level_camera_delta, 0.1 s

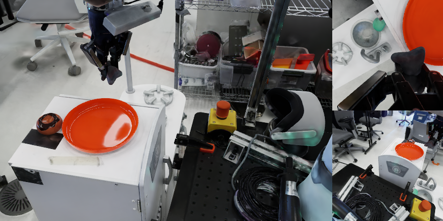R -142 455 667, -5 100 -4, -65 -6 -76, 31. Camera 555, 0 66 75, 100 0 0

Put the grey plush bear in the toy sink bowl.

R512485507497512499470
